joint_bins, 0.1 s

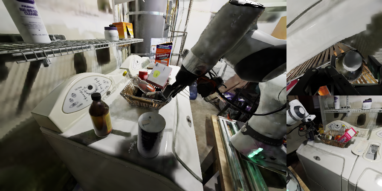R joints 16 -25 5 -155 -26 144 66, 432 119 115, 37 -17 -91, 42 91 0, 53. Camera 380 529 356, 35 -78 -52, -90 -43 5

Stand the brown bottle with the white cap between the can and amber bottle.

128 129 128 128 128 129 129 151
